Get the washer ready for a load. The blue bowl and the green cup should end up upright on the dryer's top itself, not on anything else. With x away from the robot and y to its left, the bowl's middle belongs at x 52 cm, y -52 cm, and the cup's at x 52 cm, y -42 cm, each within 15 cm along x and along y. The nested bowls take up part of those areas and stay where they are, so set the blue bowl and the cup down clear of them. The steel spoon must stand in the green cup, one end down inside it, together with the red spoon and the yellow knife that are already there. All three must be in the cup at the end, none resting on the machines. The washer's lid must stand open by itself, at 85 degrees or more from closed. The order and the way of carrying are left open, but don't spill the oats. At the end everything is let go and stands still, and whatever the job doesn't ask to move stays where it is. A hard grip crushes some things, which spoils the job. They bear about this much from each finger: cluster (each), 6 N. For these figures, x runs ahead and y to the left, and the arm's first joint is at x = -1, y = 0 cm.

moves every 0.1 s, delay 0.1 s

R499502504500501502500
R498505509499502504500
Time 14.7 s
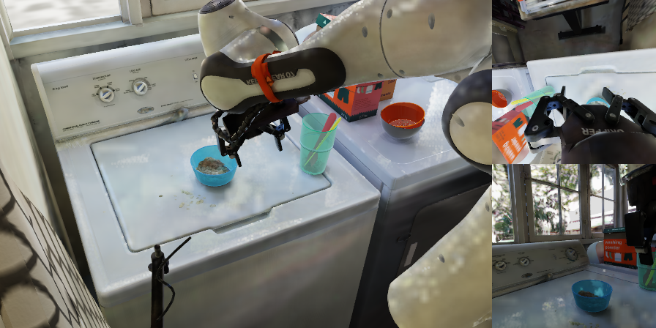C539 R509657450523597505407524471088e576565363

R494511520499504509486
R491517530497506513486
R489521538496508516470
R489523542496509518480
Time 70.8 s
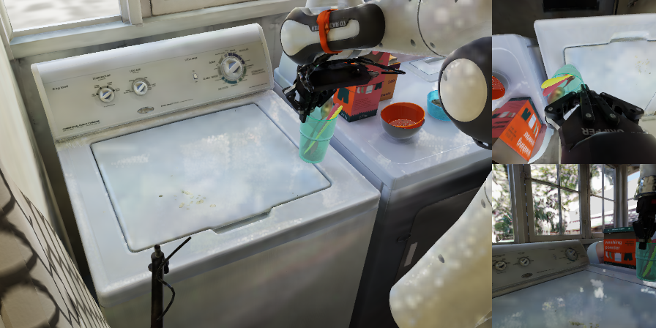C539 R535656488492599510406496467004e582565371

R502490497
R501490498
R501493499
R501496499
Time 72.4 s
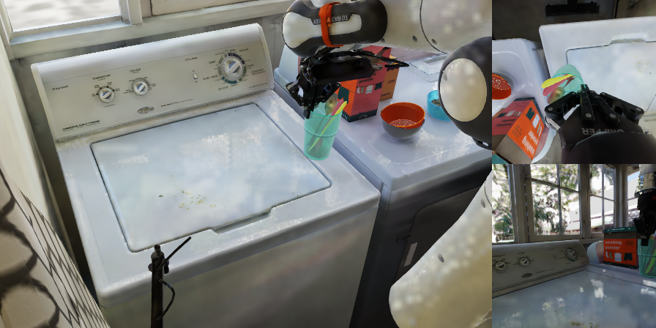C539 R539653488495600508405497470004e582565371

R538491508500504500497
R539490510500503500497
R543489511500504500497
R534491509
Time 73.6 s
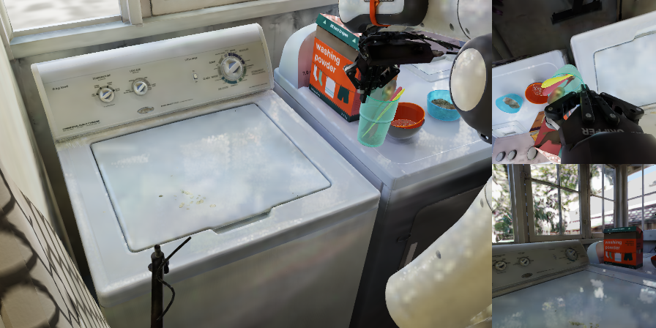C539 R573646494497600508401498487004e587565370

R536495515499502500497
R537496517499503500497
R542495519499503500497
R534497517
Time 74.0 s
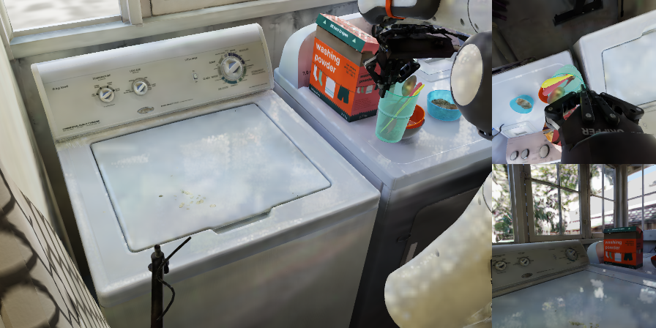C539 R584643496497600508400498492004e587565371

R535497518499502500497
R536497519499503500497
R541497521499504500497
R532498518
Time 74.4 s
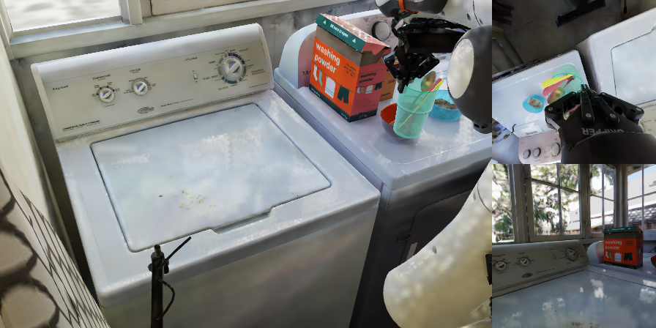C539 R595642499499600508400499497004e588566374

R533499520499502501497
R534500521499503501497
R539500524499504502497
R530501521499502502497
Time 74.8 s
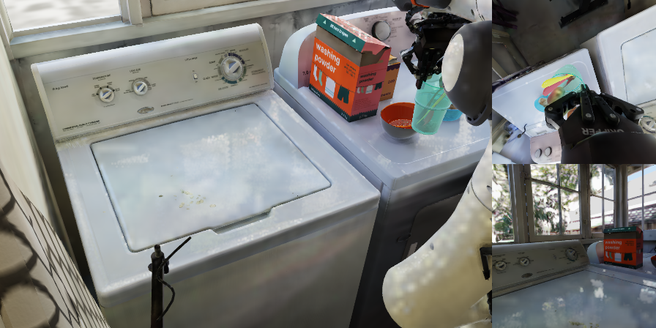C539 R607641502501600507400501503004e588566378

R532504524499503502497
R533506526500503502497
R538507529500504502497
R529507525
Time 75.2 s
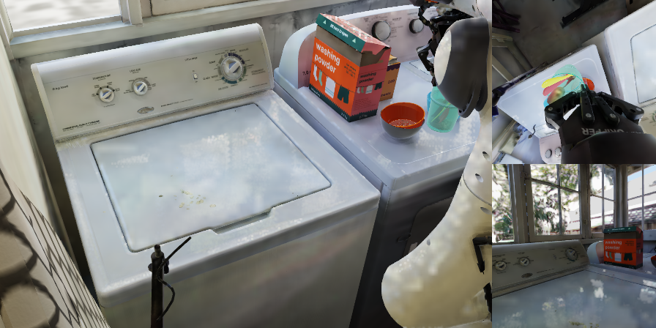C539 R617641506501600507400501508004e588568384

R529510528500503502497
R529513532500503501497
R533516536500504501497
R526514530
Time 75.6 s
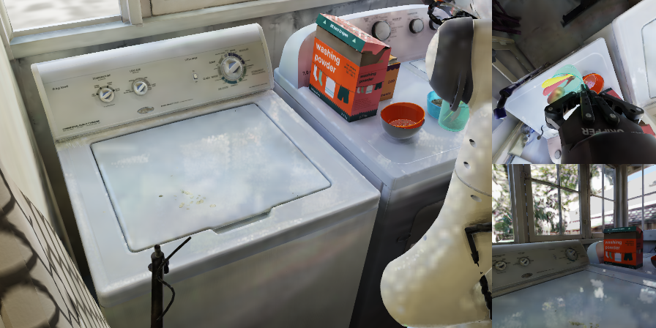C539 R626644511502600507401501514004e588571392

R525518532499502501497
R524521535500501501497
R525523538500501501497
R524528538
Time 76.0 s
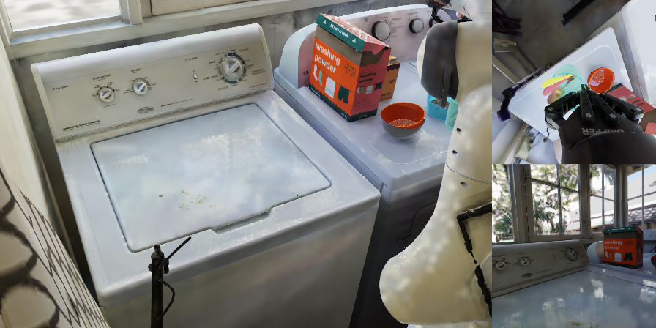C539 R634649517502600506402501519004e589575401

R521530535500500501497
R516528531
R511520526
R507517522502498501497
